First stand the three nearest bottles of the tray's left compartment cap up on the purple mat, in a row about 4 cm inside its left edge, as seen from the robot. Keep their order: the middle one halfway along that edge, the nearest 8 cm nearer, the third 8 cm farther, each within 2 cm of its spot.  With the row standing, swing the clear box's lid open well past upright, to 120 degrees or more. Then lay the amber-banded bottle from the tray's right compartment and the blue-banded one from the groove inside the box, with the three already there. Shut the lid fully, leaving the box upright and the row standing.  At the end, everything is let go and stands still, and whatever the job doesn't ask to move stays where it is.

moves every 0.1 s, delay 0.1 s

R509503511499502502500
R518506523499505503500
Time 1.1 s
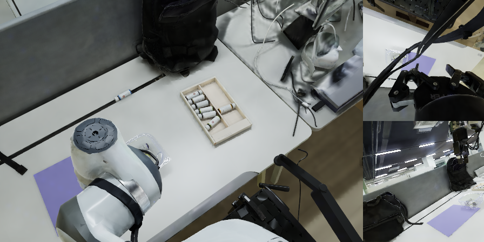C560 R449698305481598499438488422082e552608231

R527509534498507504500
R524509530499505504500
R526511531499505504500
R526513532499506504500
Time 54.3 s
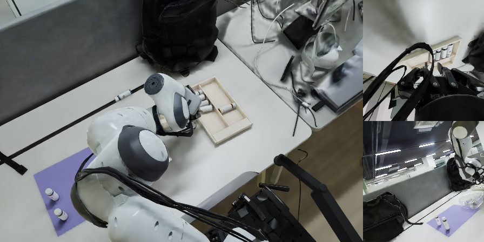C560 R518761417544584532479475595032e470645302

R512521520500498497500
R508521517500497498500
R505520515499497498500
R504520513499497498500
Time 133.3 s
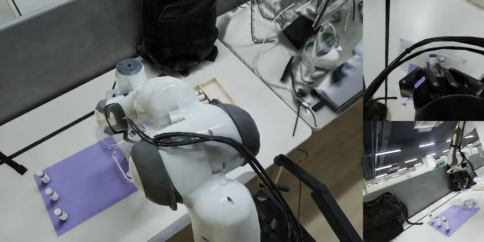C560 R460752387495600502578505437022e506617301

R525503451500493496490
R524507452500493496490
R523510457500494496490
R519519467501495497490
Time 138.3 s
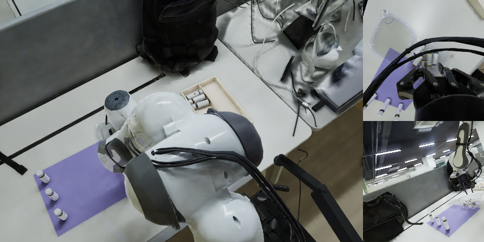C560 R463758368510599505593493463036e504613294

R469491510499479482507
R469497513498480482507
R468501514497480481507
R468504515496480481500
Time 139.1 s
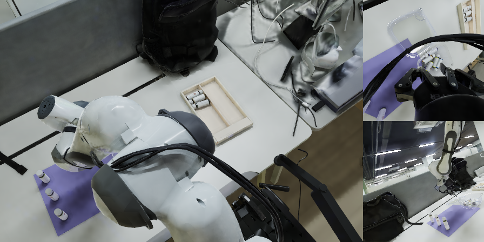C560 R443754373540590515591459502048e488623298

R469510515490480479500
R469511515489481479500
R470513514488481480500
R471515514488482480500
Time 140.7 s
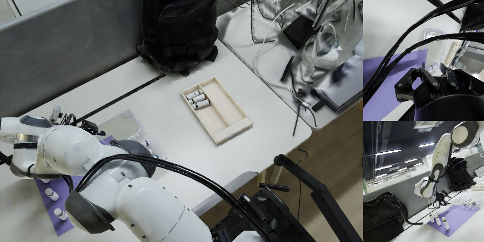C560 R424766384570566526551428547048e462666304

R502505498494498497500e502512505
R503502497495499497500e503507505
R503501495494500498500
R504502494494500499500
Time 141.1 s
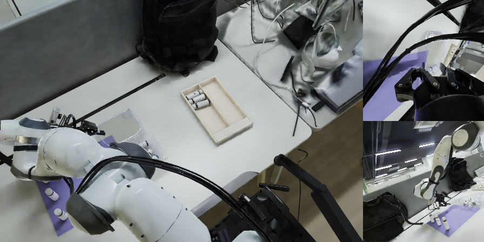C560 R424767385571564528548426548048e462669304

R504503494493501499500
R504503496494500500500
R503502498496500500500
R501501498
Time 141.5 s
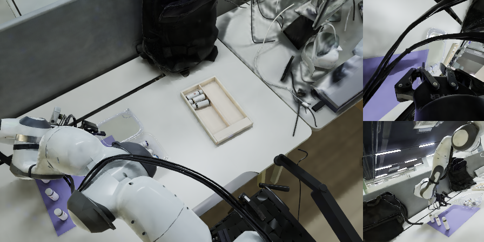C560 R425767384572565525548428551048e462669305

R500500498
R499500498
hold
hold
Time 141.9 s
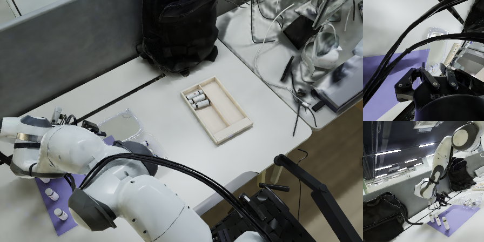C560 R425768384571566524548429552048e463669306

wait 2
R505504501
R510508503
R514511504
R517513506
R515513507
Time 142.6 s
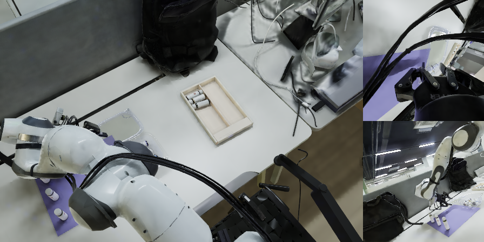C560 R427769384572565523547429553048e463670306

R513512507
R511510506
R510509505
R507507504
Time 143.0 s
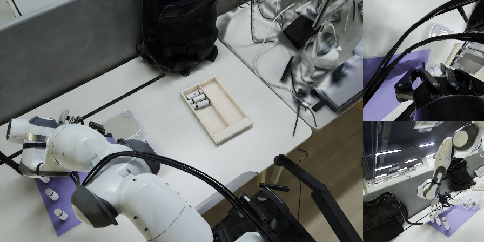C560 R430772385573565523546429553048e464670307

R505504503
R503497503509504502500
R502490503515508503500e502487499
R502485503521510504500e501481496
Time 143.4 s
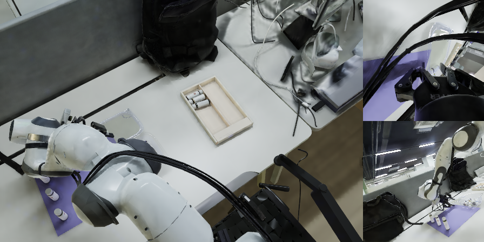C560 R431773386573565523548428551048e464670308

R502481501524511504500
R502479498526512506500
R503478497527511507500
R504477498528511508500
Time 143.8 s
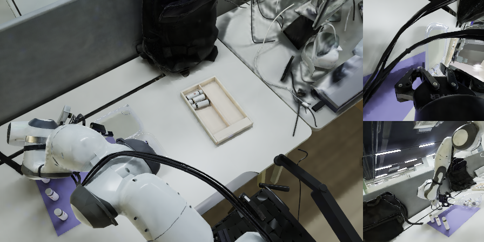C560 R430770387573562529555422528048e464668307

R505477500528510510500
R506476502527510511500
R506474503526510513500
R508471502525510514500
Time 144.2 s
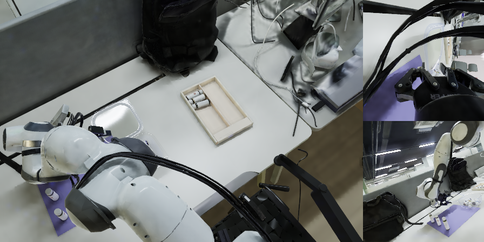C560 R429765388572560537564423502048e464662304

R508469501524510516500
R510468498523510518500
R511467495522510519500
R514467491521511520500
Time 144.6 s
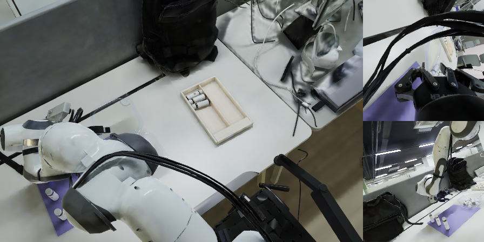C560 R429758390567561543573435478048e466653302

R516468487521511521500
R517469484520512521500
R519470481520512521500
R520472478519512521500
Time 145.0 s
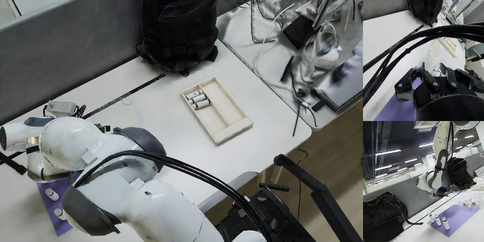C560 R430751389560564548580456459048e470641298

R521473475519513521500
R523475473519513522500
R524477472519512522500
R525479470519511523500
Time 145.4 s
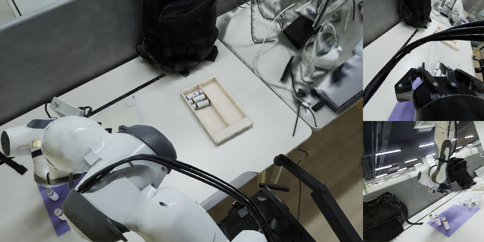C560 R433744384555565552579479443048e475630293

R526481468518510524500
R527484465518509525500
R529486463517508526500
R531490460517507527500
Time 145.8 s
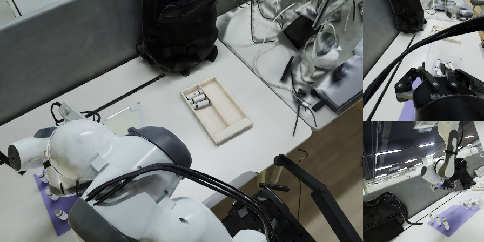C560 R437741378546565560575507435048e482621287

R532494458516507527500
R533500455515507528500
R533504453514506528500
R533512453513505528500
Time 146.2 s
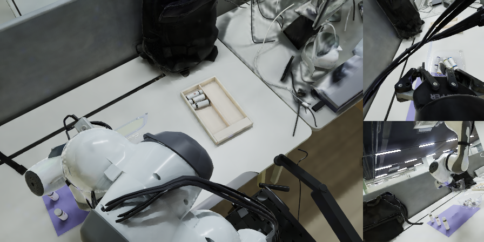C560 R444741370535563569567535435048e489613280

R533517454513505527500
R527514462509504522500
R525519466507504520500
R522523469507504519500
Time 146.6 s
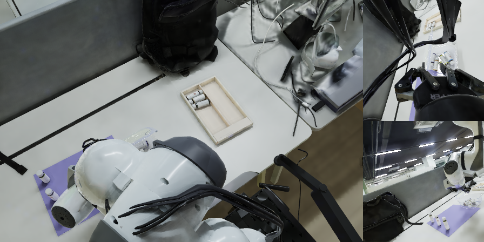C560 R450746361524560576557555439048e493610277

R521525471506504518500
R520528474505504515500
R518530479504503511500
R515527483502503508500
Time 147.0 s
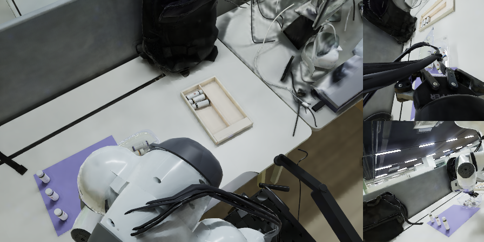C560 R456754353516558580545568442048e491611277

R513525486501502505500
R513517484501502504500
R514510482501502503500
R517500476500502503500
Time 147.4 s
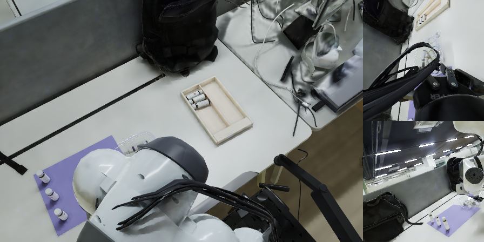C560 R458760350515556581543570443048e487613278

R521494471499502503500
R527478479496503503508
R531460492495503504508
R535453508492505504518
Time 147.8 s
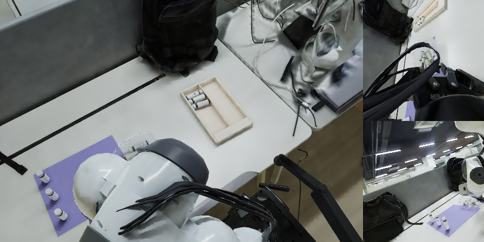C560 R462759346515556581544570444053e490612276

R539455517489505504512
R542462520487506504510
R535473514488505504500
R530479509489504504513
